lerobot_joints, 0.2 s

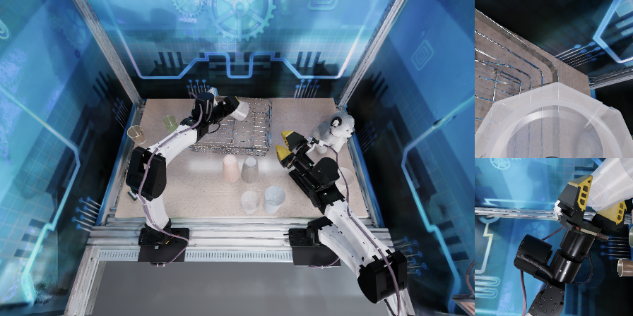R joints 20 43 25 25 -18 90, 272 -147 309, 77 62 11, 11 4 -99, 92. L joints -25 106 82 3 12 -55, 496 35 244, 74 -57 -36, -7 -60 80, 72. Camera -170 1 957, 50 1 -87, 1 -100 0
{"right_j1.pos": 20.3, "right_j2.pos": 43.0, "right_j3.pos": 24.8, "right_j4.pos": 24.8, "right_j5.pos": -18.5, "right_j6.pos": 89.8, "right_grip.pos": 99, "left_j1.pos": -24.9, "left_j2.pos": 106.3, "left_j3.pos": 82.4, "left_j4.pos": 2.9, "left_j5.pos": 11.8, "left_j6.pos": -54.8, "left_grip.pos": 77}

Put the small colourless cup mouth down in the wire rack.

{"right_j1.pos": 19.5, "right_j2.pos": 41.4, "right_j3.pos": 24.0, "right_j4.pos": 21.1, "right_j5.pos": -19.3, "right_j6.pos": 90.0, "right_grip.pos": 100, "left_j1.pos": -22.9, "left_j2.pos": 118.1, "left_j3.pos": 103.8, "left_j4.pos": -20.3, "left_j5.pos": 6.8, "left_j6.pos": -32.8, "left_grip.pos": 65}
